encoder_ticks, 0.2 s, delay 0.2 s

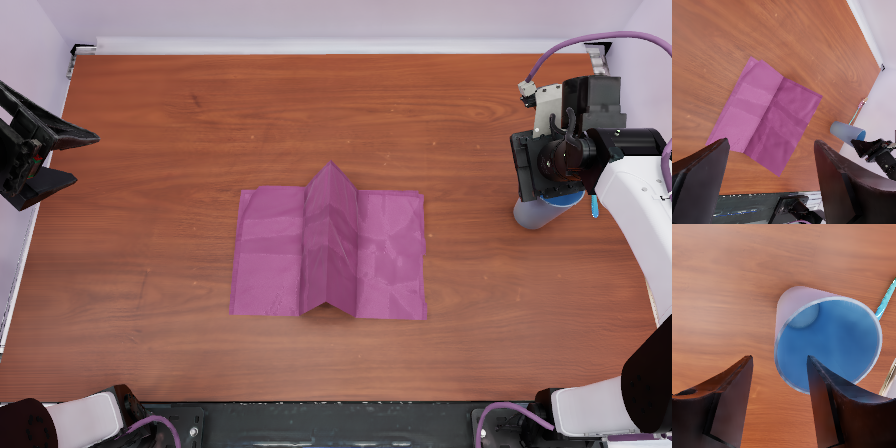R joints 0 91 73 -45 1 -12, 361 -317 138, 44 -2 -90, 17 -98 11, 43. L joints 22 81 94 -69 30 -30, 317 328 312, 64 -27 -72, 45 -62 64, 64. Camera 1 2 851, 38 0 -92, 0 -100 0
2043,3088,2882,1540,2063,1910,43,2302,2965,3119,1263,2393,1706,64

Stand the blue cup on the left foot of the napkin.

2045,3102,2827,1626,2062,1913,43,2302,2965,3119,1263,2393,1706,64
